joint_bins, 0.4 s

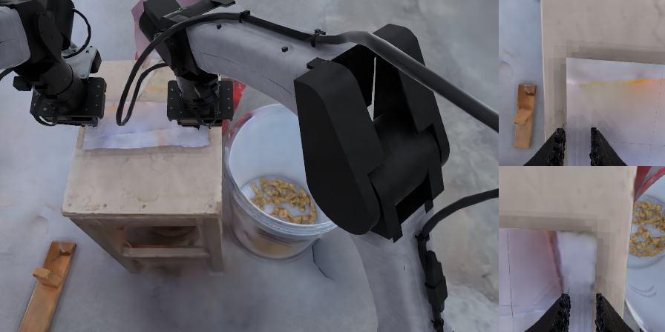R joints 30 131 106 -56 7 34, 423 -4 29, 20 -2 -98, -9 -100 1, 20. L joints -5 121 90 -47 -1 0, 445 196 30, 20 0 -98, -9 -100 -2, 19. Camera 54 0 553, 46 -12 -88, -13 -99 7

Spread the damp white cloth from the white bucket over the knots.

128 125 144 109 128 128 52 128 123 141 110 128 128 51
